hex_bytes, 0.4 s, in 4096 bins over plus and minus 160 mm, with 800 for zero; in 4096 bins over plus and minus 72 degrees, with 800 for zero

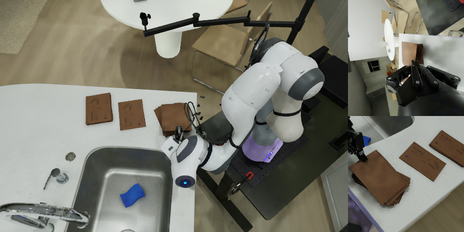R 24 982 560, -5 49 87, 3 87 -49, 7. Camera 1039, 0 84 55, 100 -1 0

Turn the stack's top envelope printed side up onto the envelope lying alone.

8067FA7FC7FD8047FBFFA
